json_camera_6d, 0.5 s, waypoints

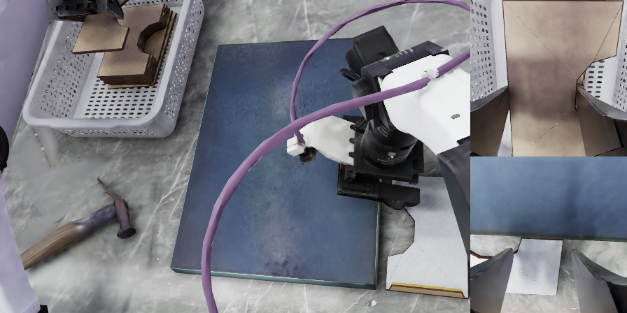R 219 35 721, 0 45 89, 13 -88 45, 62. L -235 -253 909, 33 -14 93, 94 0 -34, 67. Camera 717, -30 -45 -84
{"right": {"position": [0.219, 0.035, 0.721], "rotation": [-0.991, -0.118, 0.061, 0.132, -0.884, 0.448], "gripper": 0.062}, "left": {"position": [-0.235, -0.253, 0.909], "rotation": [-0.049, -0.990, -0.135, 0.942, 0.000, -0.336], "gripper": 0.067}}

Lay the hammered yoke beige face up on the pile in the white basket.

{"right": {"position": [0.222, 0.041, 0.727], "rotation": [-0.986, -0.154, 0.072, 0.170, -0.887, 0.429], "gripper": 0.062}, "left": {"position": [-0.219, -0.238, 0.952], "rotation": [-0.052, -0.990, -0.132, 0.942, -0.005, -0.337], "gripper": 0.026}}
